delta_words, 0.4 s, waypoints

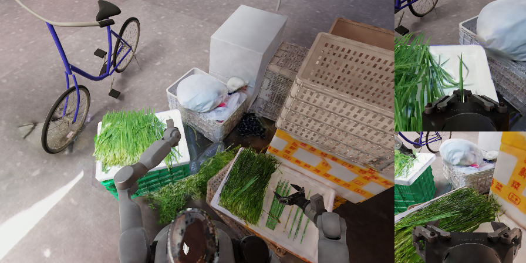R 423 1110 412, -33 60 73, 92 2 40, 102. L -192 1264 898, -14 71 69, 98 1 19, 7. Camera 1326, -1 82 57, 100 1 0

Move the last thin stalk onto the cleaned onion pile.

L right 108 up 45 near 100 cw 14 close 1
